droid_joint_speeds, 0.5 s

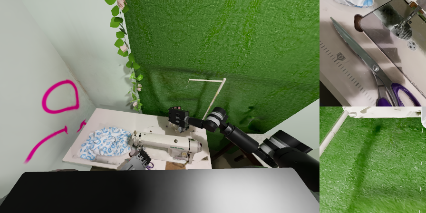R joints 145 -73 -147 -82 42 45 -54, 597 -202 241, 4 1 -100, 99 12 4, 75, tips -29 90 163, -11 167 191, -16 192 169, -13 211 139. L joints 108 104 82 55 -114 -61 -1, 287 138 89, -3 -73 -68, -100 0 5, 78, tips -27 -96 159, -7 -177 185, -14 -201 161, -14 -218 131. Torso joints 73. Base. Camera 109 1 972, 65 -1 -76, -1 -100 0

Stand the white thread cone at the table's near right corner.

[-0.04, -0.20, 0.04, 0.31, -0.04, -0.12, -0.16, 0.37, 0.000, 0.000, 0.000, 0.000, 0.000, 0.000, 0.000, 0.000, 0.000, 0.000, 0.000, 0.000, 0.00, -0.02, 0.05, 0.00, -0.04, 0.02, 0.00, 0.36, 0.000, 0.000, 0.000, 0.000, 0.000, 0.000, 0.000, 0.000, 0.000, 0.000, 0.000, 0.000, 0.000, 0.000, 0.000, 0.000]
